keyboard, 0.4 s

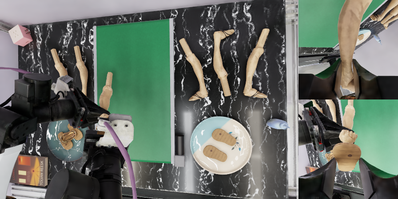R -205 427 -98, -32 71 63, 86 50 -12, 42. L -249 512 -52, 53 85 7, 58 -42 70, 20. Camera 705, -20 98 -1, 98 20 0

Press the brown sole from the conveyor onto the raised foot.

R> d2 f4 w5 i1 j1 x42 L> x20
